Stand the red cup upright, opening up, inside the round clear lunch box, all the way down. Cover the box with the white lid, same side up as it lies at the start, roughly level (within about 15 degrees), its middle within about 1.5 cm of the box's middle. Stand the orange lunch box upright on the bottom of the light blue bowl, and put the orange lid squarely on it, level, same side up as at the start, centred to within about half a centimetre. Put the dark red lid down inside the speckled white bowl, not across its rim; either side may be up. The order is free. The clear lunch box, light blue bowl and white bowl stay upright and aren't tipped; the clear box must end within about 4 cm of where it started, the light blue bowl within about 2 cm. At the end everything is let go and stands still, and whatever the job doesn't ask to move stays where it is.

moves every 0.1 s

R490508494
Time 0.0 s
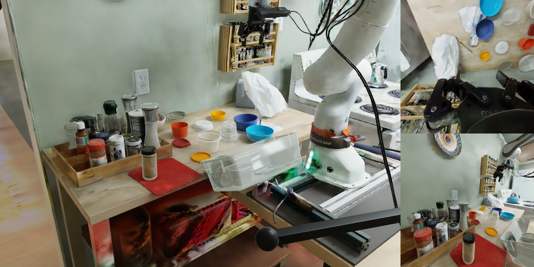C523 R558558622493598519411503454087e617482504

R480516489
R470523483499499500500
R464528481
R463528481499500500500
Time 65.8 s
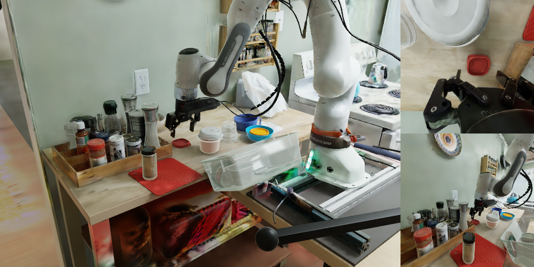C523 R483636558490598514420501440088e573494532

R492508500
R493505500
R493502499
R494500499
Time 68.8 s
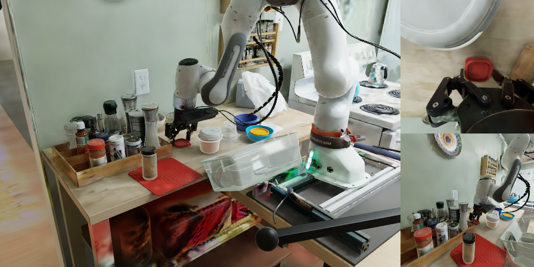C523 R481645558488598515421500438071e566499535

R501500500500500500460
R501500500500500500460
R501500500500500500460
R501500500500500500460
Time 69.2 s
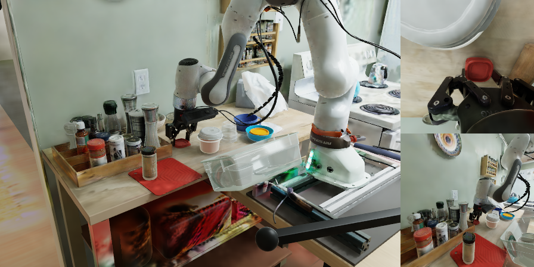C523 R481645558488598515421500438068e567499535

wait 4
R501494499
R501489499
R501467499
R501445499
R503449499
R508460500
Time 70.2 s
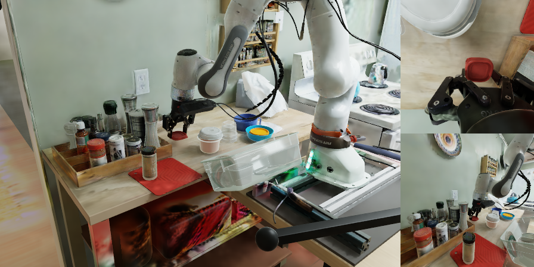C523 R478635558486598516421498439068e571495533

R512478499500499497490
R514492498499499497490
R512497498498499497490
R510498498498499497490
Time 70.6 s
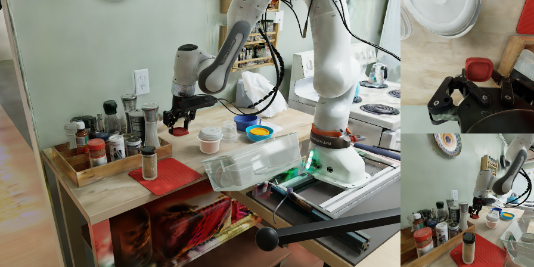C523 R479632558487598516421499439068e574493531

R508496499
R505495499
R502495499
R501497499
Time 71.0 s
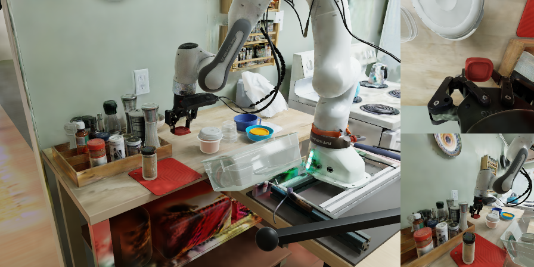C523 R481631558488598515421500439068e575493531

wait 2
R499502501
R499502501
R499501501
R499501501
R498501501
R498501500
R498501500
R498501500
R498501500
R498501500
R498501500
R498501500
R498501500
R494494512
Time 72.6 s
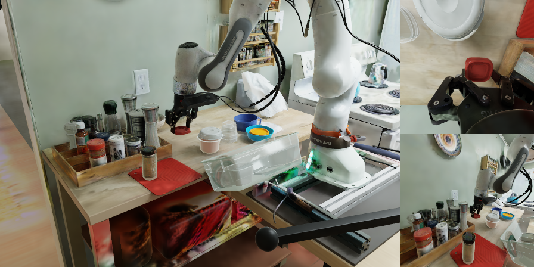C523 R481631558488598515421500439068e575492531

R490486523
R488483537501499500490
R487483546
R488486549
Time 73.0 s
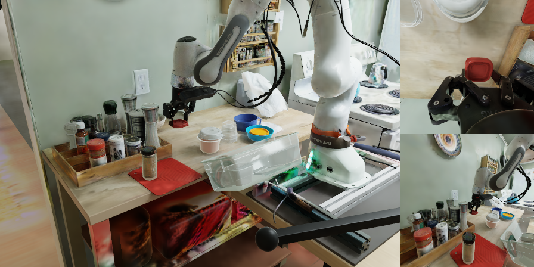C523 R478626568487598516421500439068e576492532

R490492537
R487496535500498500490
R483498536
R480498541501498500490
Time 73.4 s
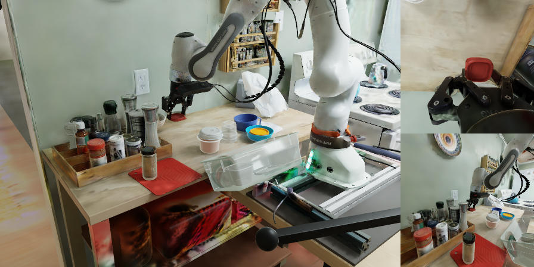C523 R475624579487598516422500438068e575494536

R482498536
R477500535501498500490
R472502534
R467503536501498500490
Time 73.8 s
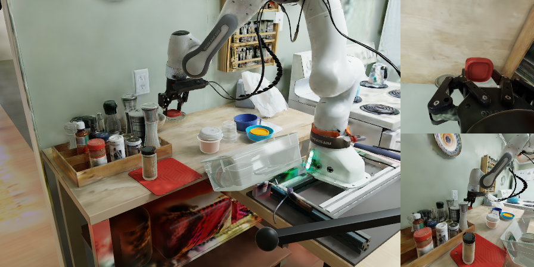C523 R470623589486597517423500437068e571498541

R472504529
R467506526500498500490
R462508523
R456508524501498500490
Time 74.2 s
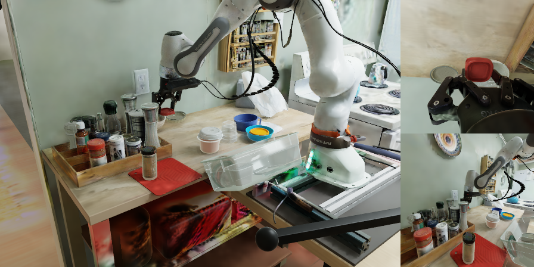C523 R461624596485597517423500436068e566504545

R462507518
R459511513
R457514510501498499490
R454515509
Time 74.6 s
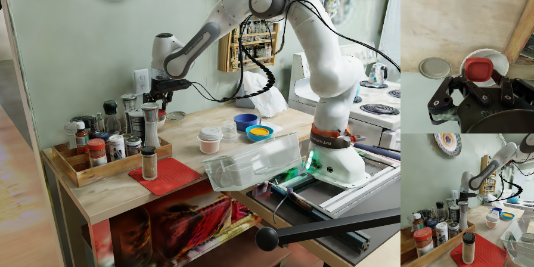C523 R451627599484597517424499435068e560512549

R464512508
R474517507
R484520507
R490522506
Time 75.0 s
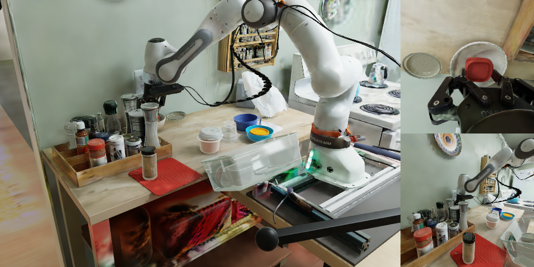C523 R444632600484597516424498435068e555519550

R492520506
R494516505503499500490
R494512504503499501490
R494509504504499501490
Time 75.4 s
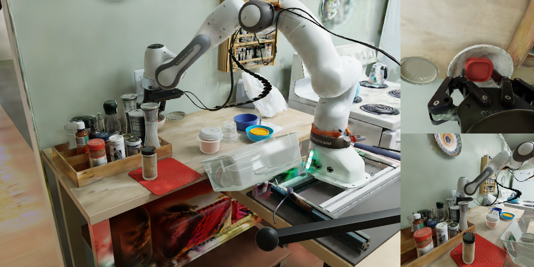C523 R444638600485598515424499435068e553522551

R495508504504499501490
R495508504504499501490
R496508504503499501490
R496506504503499501490
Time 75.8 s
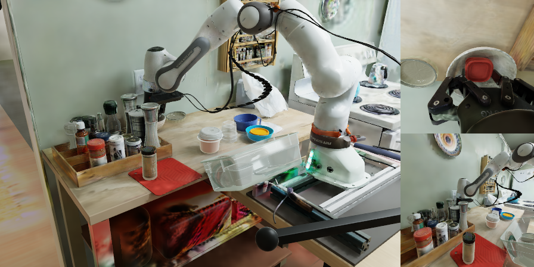C523 R445640599486598515425499434068e552523551

R495503504503500502490
R495501504504500502490
R495499504504500501490
R496499504503500501490
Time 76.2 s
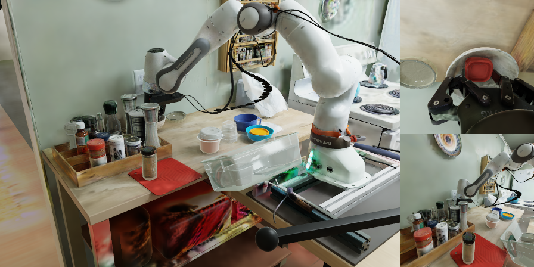C523 R444641600485598516425499434068e552524551

R496499503503500501514
R496499503503500501508
R497500502502500501508
R498500501
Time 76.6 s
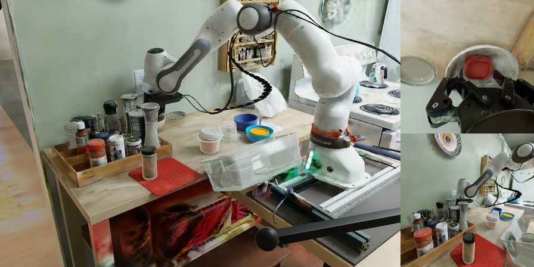C523 R443641600484597518425500434076e552524551

hold
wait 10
R500493500
R500486500
R501472499
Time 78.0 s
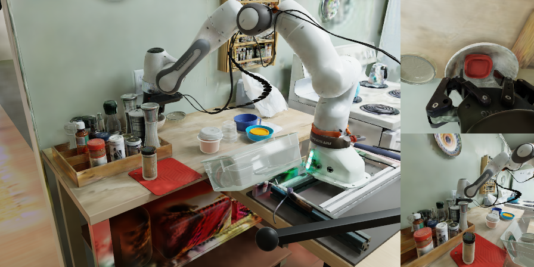C523 R442640601483597519425500434076e552523551

R504459497
R510440490499500498511
R516427484498500498511
R518441483498500497509
